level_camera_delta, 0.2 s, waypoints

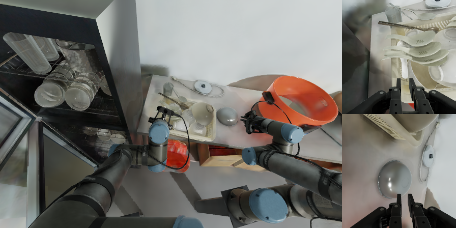R 529 678 460, -11 71 70, -11 -71 70, 16. L 13 692 415, 5 77 64, 95 15 -26, 19. Camera 838, 8 82 56, 99 -10 0

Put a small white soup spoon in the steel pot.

R500500500500500500499 L503509509500500500499
